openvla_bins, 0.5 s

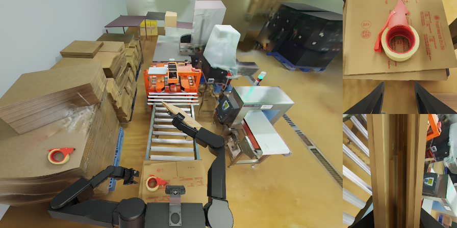R 67 31 1182, 14 -16 98, 60 -78 -21, 29. L -255 487 1018, 58 55 60, 1 73 -68, 45. Camera 2155, 3 -67 -74

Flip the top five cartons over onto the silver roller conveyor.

121 152 167 146 128 83 0 129 128 127 128 129 129 115
